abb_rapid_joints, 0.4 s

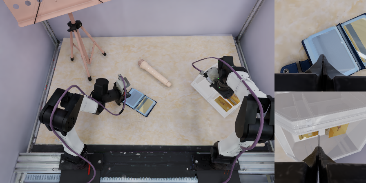R joints -5 91 62 -47 15 -42, 297 -396 83, 20 -26 -94, 55 -76 33, 1. L joints -19 101 32 38 35 19, 338 96 33, 47 -78 -42, -85 -52 1, 0. Camera -158 15 962, 48 3 -87, 1 -100 -3
T_ROB_R: MoveAbsJ [-4.8,91.1,62.1,-46.8,14.7,-42.5], vmax, fine, tool0;
T_ROB_R: g_MoveTo 0.5;
T_ROB_L: MoveAbsJ [-19.5,100.6,32.3,38.1,35.4,18.6], vmax, fine, tool0;
T_ROB_L: g_MoveTo 0.0;

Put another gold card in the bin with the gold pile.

T_ROB_R: MoveAbsJ [-4.3,92.3,58.8,-41.9,16.9,-41.9], vmax, fine, tool0;
T_ROB_R: g_MoveTo 0.0;
T_ROB_L: MoveAbsJ [-19.2,100.8,32.6,37.0,35.1,19.0], vmax, fine, tool0;
